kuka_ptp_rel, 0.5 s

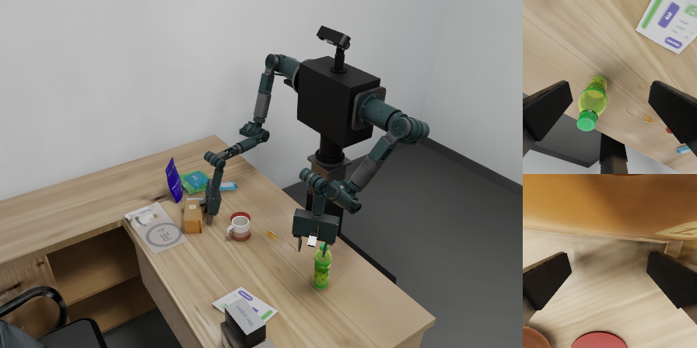R joints -70 97 76 -73 -10 82 39, 540 -198 26, 24 -9 -97, -39 -92 -1, 80. L joints -112 -105 92 -112 16 132 -36, 437 407 236, 4 -2 -100, 64 -77 4, 80. Camera 1261 1296 1383, -46 -68 -56, -83 56 0

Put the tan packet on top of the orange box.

R: PTP_REL {A1 -5.04, A2 -7.92, A3 -3.53, A4 -10.85, A5 8.50, A6 2.67, A7 -8.20}
